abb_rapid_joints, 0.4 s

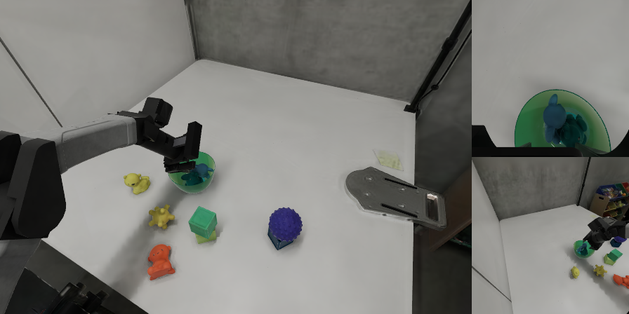R joints 11 151 125 -36 26 78, 601 76 122, 50 -36 -79, -86 -35 -38, 55. Camera 224 -302 668, 61 33 -72, 45 -89 -3
MoveAbsJ [10.7,151.0,124.9,-35.6,26.4,78.0], vmax, fine, tool0;
g_MoveTo 54.6;

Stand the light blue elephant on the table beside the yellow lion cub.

MoveAbsJ [10.5,152.0,125.5,-35.8,26.7,77.9], vmax, fine, tool0;
g_MoveTo 55.3;
